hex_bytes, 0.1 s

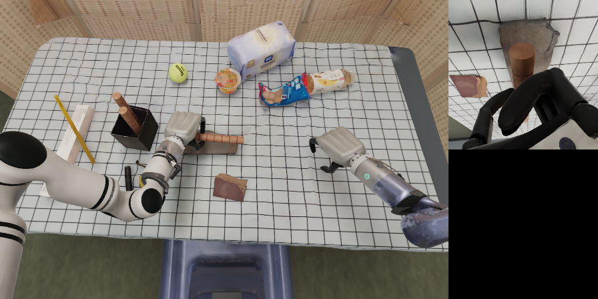R 271 653 225, -26 96 -10, -36 0 93, 45, tips -9 87 125, -20 125 145, -22 77 84, -37 81 73, -51 82 59. L -68 656 294, 50 87 2, 7 -7 100, 21, tips -4 93 120, 16 114 145, 16 79 82, 31 83 70, 47 86 60. Camera 739, -1 93 36, 100 1 0

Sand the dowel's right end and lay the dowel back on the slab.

8008008008008008008198008008008008008008008008008008008008008008007B47D77D27E48558D6FFF800800800800800800800800800800800800800800800
